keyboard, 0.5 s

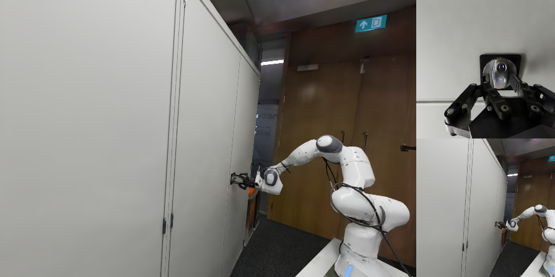R 249 410 1245, -87 0 50, -1 100 -1, 46. Camera 686, 1 8 100, 100 -7 0

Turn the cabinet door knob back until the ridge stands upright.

> a1 f1 w1 x40
